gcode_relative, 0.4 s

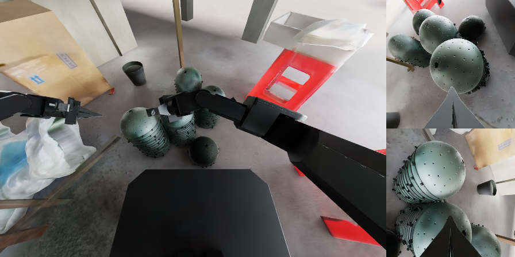R 527 161 388, 34 68 -65, 74 23 63, 0. L 505 436 388, 24 -76 -61, -90 6 -43, 0. Base. Camera 218 22 771, 50 0 -87, 0 -100 0

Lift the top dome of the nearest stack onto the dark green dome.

M100 (base) 3.2 15.6 -2.3
